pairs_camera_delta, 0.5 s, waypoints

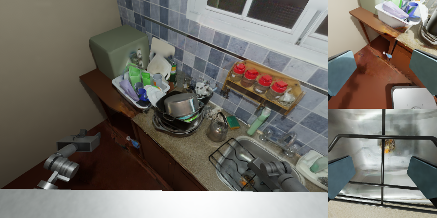R 522 379 885, 9 49 87, 59 68 -44, 82. L -386 140 820, 1 -16 99, 100 1 -1, 82. Base. Camera 1144, 0 -64 -77

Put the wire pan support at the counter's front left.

R: position x=+2 y=+23 z=+25 rotation rx=+0.0 ry=-0.2 rz=-0.1 | L: position x=+0 y=+0 z=+0 rotation rx=+0.1 ry=+0.0 rz=-0.1 | base forward=+0 left=+0 turn_left=+0.0
